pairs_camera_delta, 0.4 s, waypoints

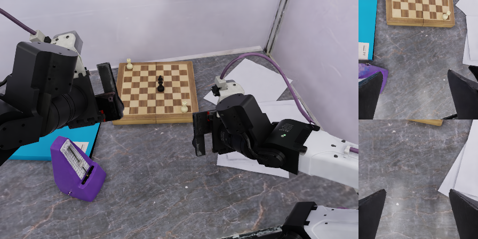R 82 45 692, -34 -19 92, 94 -16 31, 90. L -166 -24 558, 11 -28 95, 97 -16 -16, 90. Camera 717, 1 -63 -77

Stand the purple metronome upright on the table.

L: position x=-21 y=+24 z=+8 rotation rx=-9.2 ry=-5.9 rz=-11.2
